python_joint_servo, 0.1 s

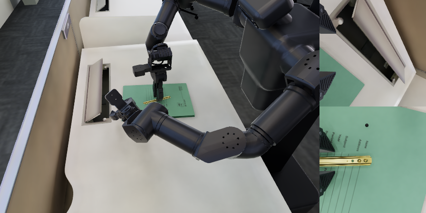R joints -98 -55 118 -109 -150 36 -55, 380 -210 29, 3 1 -100, 17 -99 0, 32. L joints -63 23 -65 -72 65 42 -20, 570 -101 93, 24 -78 -58, -82 -48 30, 64. Camera 530 667 833, -13 -70 -70, -98 18 0
right.servo_j([-1.714, -0.957, 2.062, -1.905, -2.612, 0.624, -0.955])
right.gripper.move(0.032)
left.servo_j([-1.103, 0.395, -1.142, -1.258, 1.126, 0.725, -0.355])
left.gripper.move(0.064)

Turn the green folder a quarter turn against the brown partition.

right.servo_j([-1.763, -0.995, 2.045, -1.974, -2.679, 0.618, -1.017])
right.gripper.move(0.026)
left.servo_j([-1.120, 0.336, -1.176, -1.172, 1.081, 0.691, -0.426])
left.gripper.move(0.065)
